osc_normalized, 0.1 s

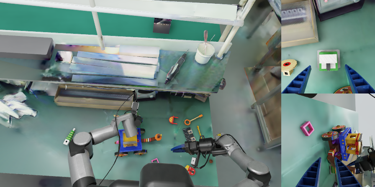R 296 -160 150, -10 86 -50, 12 51 85, 27. L 510 98 104, 49 -7 -87, -13 -99 0, 68. Camera 57 56 1356, 45 1 -89, 6 -100 2

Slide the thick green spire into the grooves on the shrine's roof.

[0.000, 0.000, 0.000, 0.000, 0.000, 0.000, 0.46, 0.027, -0.007, -0.049, 0.000, 0.000, 0.000, -0.32]
